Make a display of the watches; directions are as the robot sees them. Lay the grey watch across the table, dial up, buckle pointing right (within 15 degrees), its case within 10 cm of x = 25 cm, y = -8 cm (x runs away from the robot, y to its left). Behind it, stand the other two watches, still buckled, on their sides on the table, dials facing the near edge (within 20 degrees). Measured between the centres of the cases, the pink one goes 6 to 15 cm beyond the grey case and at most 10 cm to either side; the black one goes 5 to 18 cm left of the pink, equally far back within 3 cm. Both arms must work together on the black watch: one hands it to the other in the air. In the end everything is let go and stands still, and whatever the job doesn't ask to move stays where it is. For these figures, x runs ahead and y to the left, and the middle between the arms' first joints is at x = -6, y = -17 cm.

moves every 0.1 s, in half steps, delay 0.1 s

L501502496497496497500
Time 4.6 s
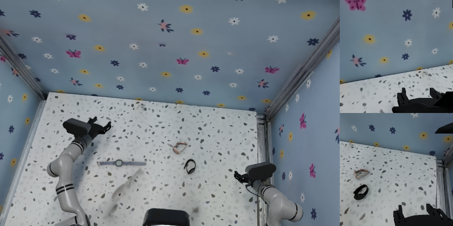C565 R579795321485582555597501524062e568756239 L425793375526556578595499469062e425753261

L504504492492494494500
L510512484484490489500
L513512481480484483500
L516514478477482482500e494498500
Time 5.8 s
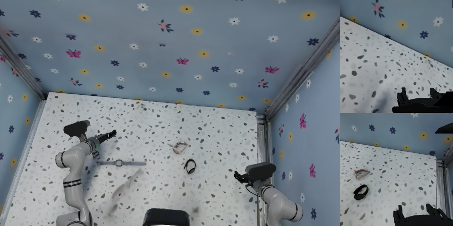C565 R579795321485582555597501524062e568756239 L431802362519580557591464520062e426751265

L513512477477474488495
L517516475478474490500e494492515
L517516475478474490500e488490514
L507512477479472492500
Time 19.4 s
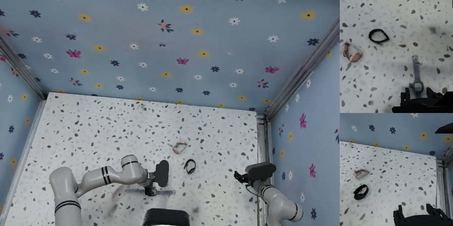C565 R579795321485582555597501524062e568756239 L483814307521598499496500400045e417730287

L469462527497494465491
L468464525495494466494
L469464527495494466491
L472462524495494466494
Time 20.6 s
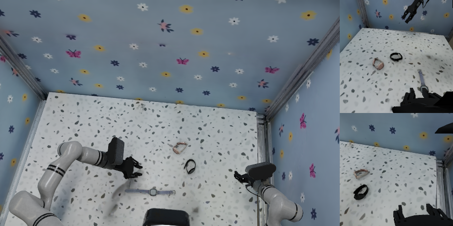C565 R579795321485582555597501524062e568756239 L471796319569572497501495400024e397729272

L504498499
L504498499
L504498499
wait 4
R492502507501498502500e501500504
R468504525499492504500e501498516
R434506549499484509500e503496535
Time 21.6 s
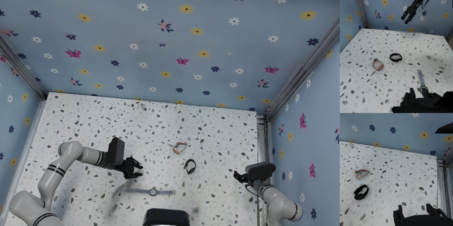C565 R578796322484582555597503525062e568756240 L472796319569572497500495400024e397729272

R404508567500478513500e503494547
R381510573498472513500e502490558
R361512571495468512500e500486570
R352512563494466506500e496480577
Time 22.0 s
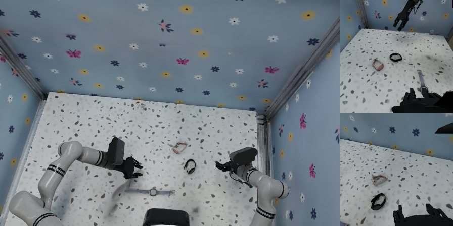C565 R556799335467581548591512541062e568754251 L472796319569572497500495400024e397729272

R352516550492466501500e491474581
R363520538491468497500e486468580
R383524528491470490500e481464578
R404526523493474485500e477462573
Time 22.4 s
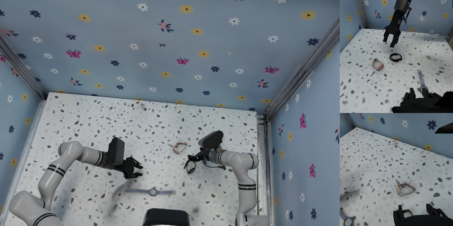C565 R527805343458585532579517559062e566749266 L472796319569572497500495400024e397729272

R428524519496480482500e476460562
R451520518498484482500e478462554
R470516518501488483500e478466543
R485508518502492487500e481474531
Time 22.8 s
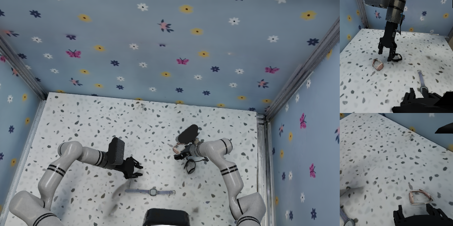C565 R513811346465591523572510569062e562742278 L472796319569572497500495400024e397729272

R494504513501496491500e487482519
R498500507e495492510
hold
hold
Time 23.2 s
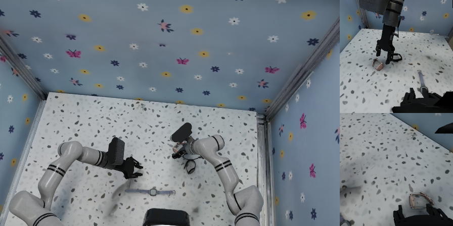C565 R512812348470593522570506571062e560739282 L472796319569572497500495400024e397729272

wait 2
R499500503
R499504504
R497510505500500500485
R495512504500500500485
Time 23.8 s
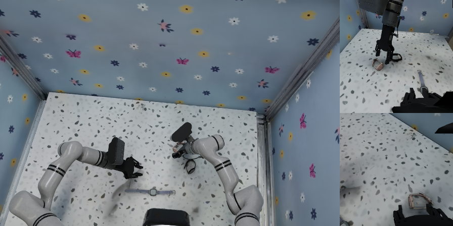C565 R512813349470593523570505571059e560738282 L472796319569572497500495400024e397729272

R493512504498500501479e506488511
R493514504498498501487e506486513
R495510510501500502482
R494514506500500500488
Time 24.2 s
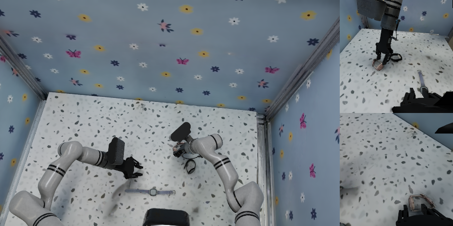C565 R511815350470593522570506571034e559737284 L472796319569572497500495400024e397729272

R491520505500500500493
R487520504
R486520502
R486520502e495490510
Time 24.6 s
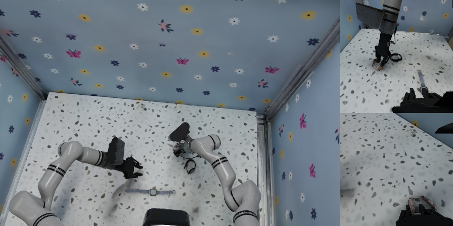C565 R510819351470593523570505571025e557736285 L472796319569572497500495400024e397729272

R490512501e501490508
R497504505
R499506503
R498504501500500500475
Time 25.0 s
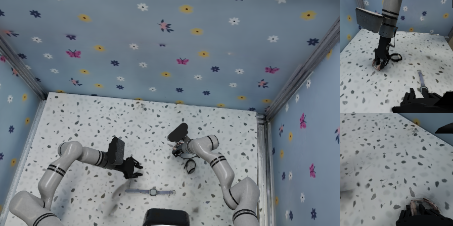C565 R509822352470593523570506571025e556734286 L472796319569572497500495400024e397729272

R496502499501500502475
R496500499501500502489
R497502497498500501494
R497502497498500501494
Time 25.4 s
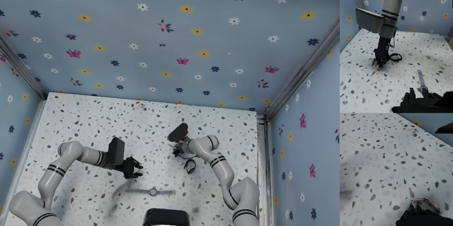C565 R509822352470593523570505571008e556734286 L472796319569572497500495400024e397729272

R497500497500500500494
R499492498
R503488497
R503472501
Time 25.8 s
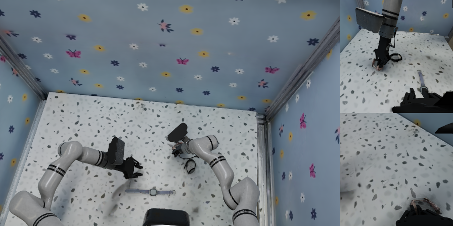C565 R508821351469592523570506571008e557734286 L472796319569572497500495400024e397729272

R504460501
R505466503e523484512
R507480502e520484510
R504486505
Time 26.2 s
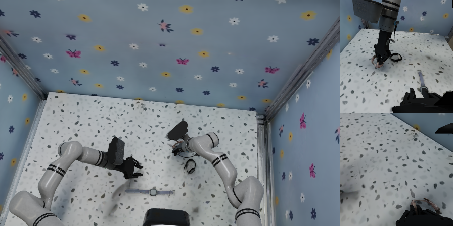C565 R508815351470593522570506571008e560733287 L472796319569572497500495400024e397729272

R501494504
hold
hold
R499498496500496500494
R498498492500494500494
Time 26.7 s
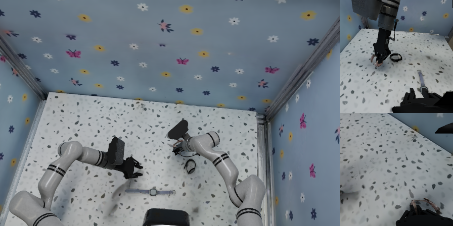C565 R508814351470593523570506571008e561732287 L472796319569572497500495400024e397729272

R496502487497490499494
R496504480497484499494
R493502477499482498494
R492502475499482498494
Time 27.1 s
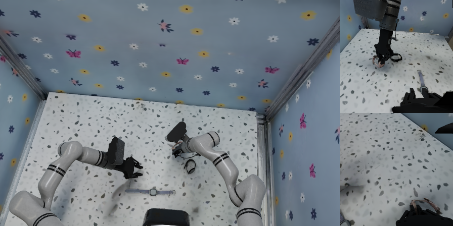C565 R507814348468593519563505578008e561732288 L472796319569572497500495400024e397729272

R494504475497482499494
R492504475498482501494
R494504475499484498494
R494504475499484498494e511494503
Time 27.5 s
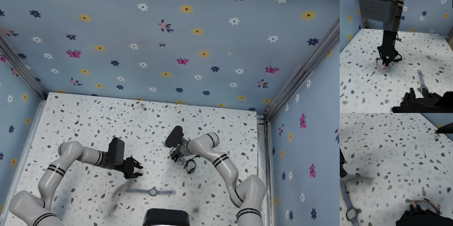C565 R505814343467593514551505586008e561732287 L472796319569572497500495400024e397729272

R492504475500482500494e509492503
R494500481500482500494
R491502478500482500494
R492504475498482501494
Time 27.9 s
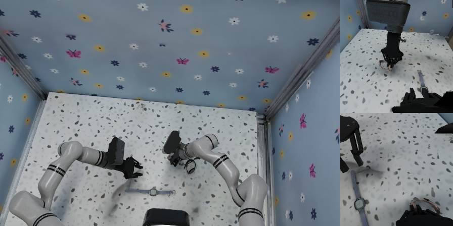C565 R503815338466594509539505592008e563732287 L472796319569572497500495400024e397729272

R491504473499482503494
R491504473498482501494
R491504473498482501494
R489504474500482500494
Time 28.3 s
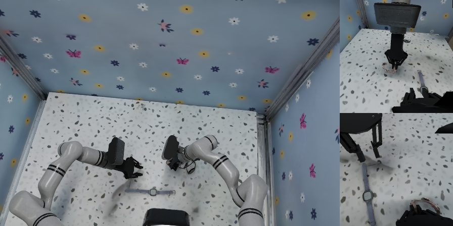C565 R502816333464593504525506597008e563732287 L472796319569572497500495400024e397729272

R489504474501480502494
R491504471499480503494
R493506473499484503494
R492508475499486503494
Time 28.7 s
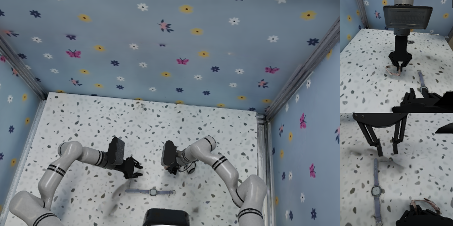C565 R500816328463593499511505599008e563732287 L472796319569572497500495400024e397729272

R494512481498490501494e499494504
R496516487498492501494e497494505
R498516501
R498518501
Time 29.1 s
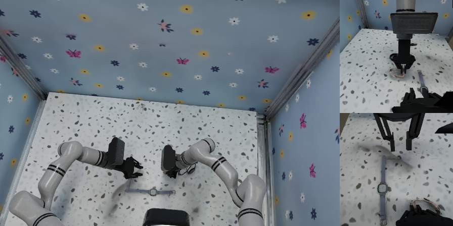C565 R499819324462593496503506600008e562732287 L472796319569572497500495400024e397729272

R496514499
R497510499
R498504501500500500516
R498500501500500500516
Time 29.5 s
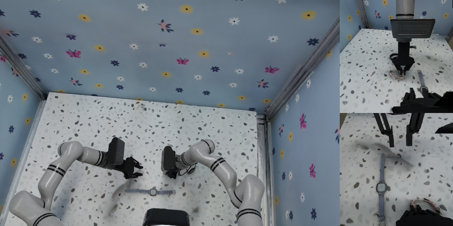C565 R499822324462593496503506600009e561733287 L472796319569572497500495400024e397729272

R498498501500500500512
hold
R502488499
R506476500e521484508
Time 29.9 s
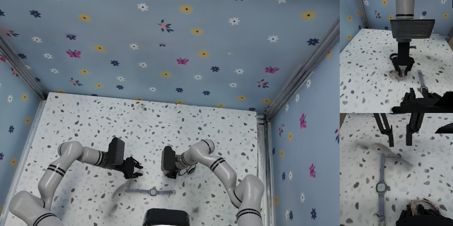C565 R499821324462593495503506600022e562732287 L472796319569572497500495400024e397729272

R516460503e531478511
R518444509
R513452506
R509466503
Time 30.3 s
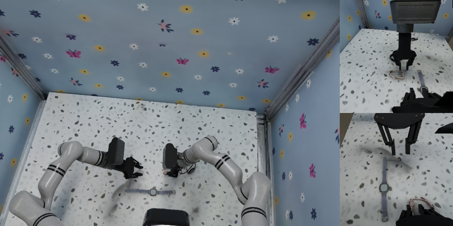C565 R501813324462592495503506600022e566729289 L472796319569572497500495400024e397729272

R506482500
R503494503
R503500501
hold
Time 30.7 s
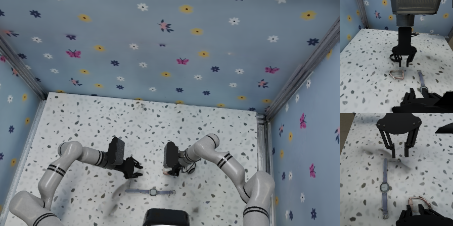C565 R501810325462593495503506600022e568728289 L472796319569572497500495400024e397729272

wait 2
R505502503499504498500e502502499
R515504508498512494500e499504498
R527506512497522490500e497506497
R539510517493532485500e492508496
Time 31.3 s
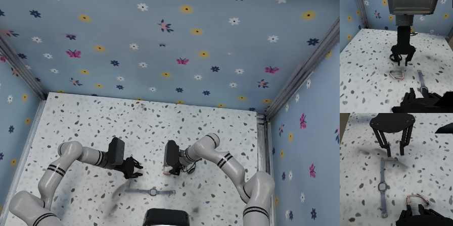C565 R504810326465594497510507599022e567728289 L472796319569572497500495400024e397729272

R549512522492542482500e489510497
R556512522493548479500e488510495
R561510520493550479500e490512495
R567510518493552479500e489512493
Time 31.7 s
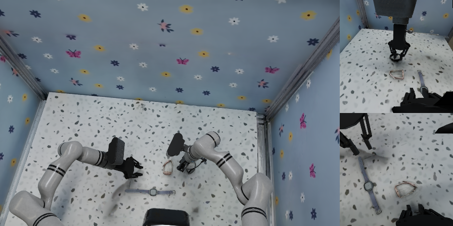C565 R514812331477597502544509590022e566730288 L472796319569572497500495400024e397729272

R568510514496554480500e489512493
R562506509496550482500e491512492
R554504505497542484500e492508494
R540504502498532488500e492506496
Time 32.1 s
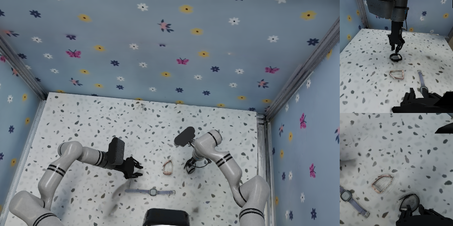C565 R528813334492600504576503565022e564732287 L472796319569572497500495400024e397729272

R523502501500518494500e497504497
R510502499499506498500e499502498
R501502497
hold
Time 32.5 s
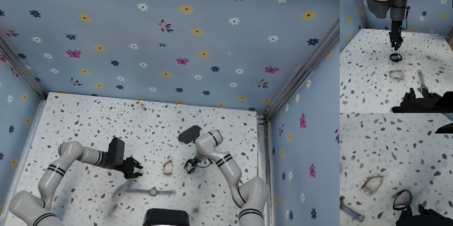C565 R532813335497600505583500556022e563733287 L472796319569572497500495400024e397729272

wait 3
R501504502
R499506504
R493508511
R490512516
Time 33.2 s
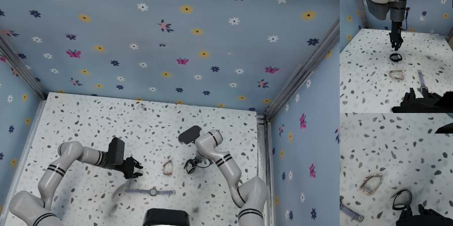C565 R533814335497600504583500556022e562732287 L472796319569572497500495400024e397729272

R489512518503498501500
R487512519
R490516514
R489516512503498501500
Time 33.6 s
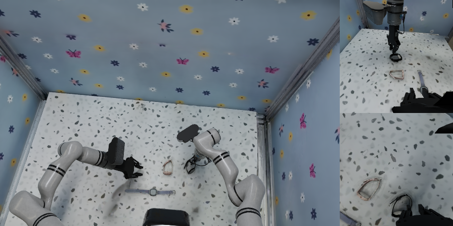C565 R531817337497600504583500556022e560731288 L472796319569572497500495400024e397729272

R492518509
R496520506e499494504
R497520503e501494504
R498516507
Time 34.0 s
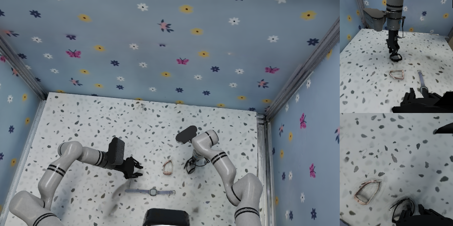C565 R530822338496600505582500557022e558731288 L472796319569572497500495400024e397729272

R497512505
R494508502
R496504501503498501478
R496500501500498500478
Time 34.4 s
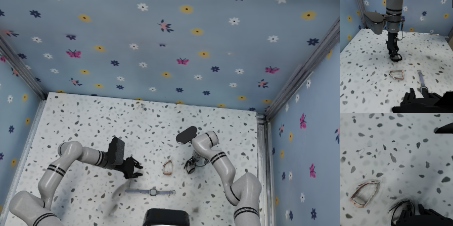C565 R530824339496600506582500557016e557731289 L472796319569572497500495400024e397729272

R501500502500500500490
hold
hold
hold
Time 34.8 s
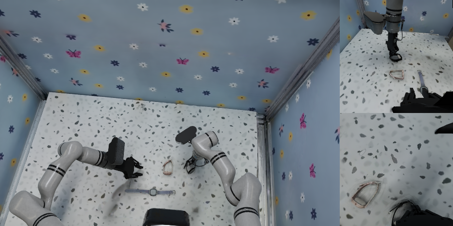C565 R530824339496600506582500557003e558731289 L472796319569572497500495400024e397729272

R500484500
R500470500
R503446501
R503428501
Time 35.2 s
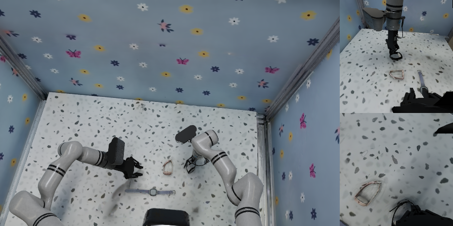C565 R530820339496600506582500558003e559730289 L472796319569572497500495400024e397729272

R503438503
R503456503
R501478502
R499492503
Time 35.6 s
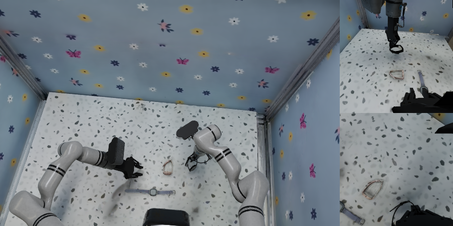C565 R530809339496600506582500557003e562728290 L472796319569572497500495400024e397729272

R498496501
R496496501
hold
hold
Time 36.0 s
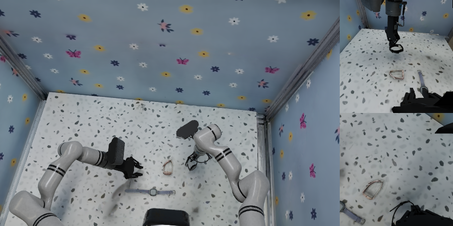C565 R530808339496600506582500557003e562727291 L472796319569572497500495400024e397729272

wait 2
R496500499e496498501
R482500497498504501499e491496505
R467500494498510501499e484492507
R446500490499512503499e477490507
R434500486499514503499e471486509
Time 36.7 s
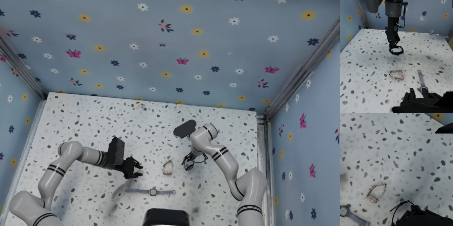C565 R526808338496600505585501552003e560726292 L472796319569572497500495400024e397729272

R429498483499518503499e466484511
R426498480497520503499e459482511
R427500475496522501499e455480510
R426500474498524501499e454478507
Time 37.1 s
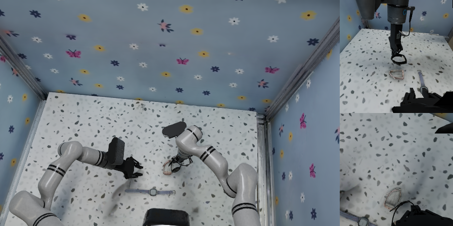C565 R512808334495600504593503537003e552722294 L472796319569572497500495400024e397729272

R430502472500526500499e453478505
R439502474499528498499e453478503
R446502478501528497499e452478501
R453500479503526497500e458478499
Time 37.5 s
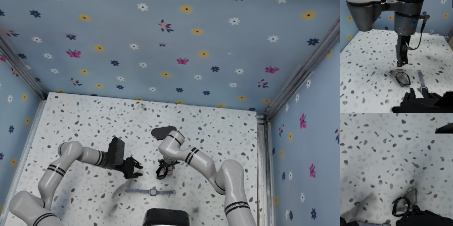C565 R499809329497600504599502515000e543718295 L472796319569572497500495400024e397729272

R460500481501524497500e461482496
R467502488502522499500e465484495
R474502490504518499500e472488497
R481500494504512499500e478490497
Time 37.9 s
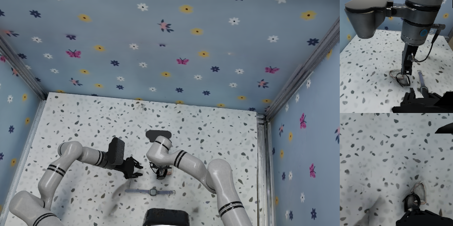C565 R492809326500600506600501495000e536714294 L472796319569572497500495400024e397729272

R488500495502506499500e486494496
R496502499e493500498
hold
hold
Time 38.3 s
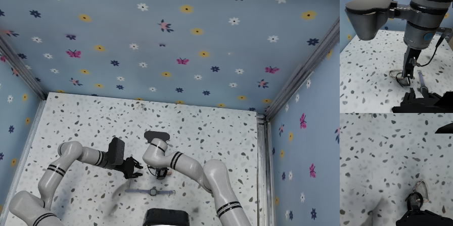C565 R490809325500600507600500491000e534713294 L472796319569572497500495400024e397729271

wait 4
L504506499501496496500
L508512498500492494500
L515524495500486487500
L522532497501482483500
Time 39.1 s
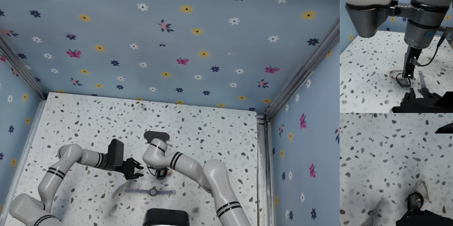C565 R490809325500600507600500491000e534713294 L473798319572570500504496400024e398731269

L525540492500480479500
L525540494501478477500
L525540492498478475500
L525532492497480478500
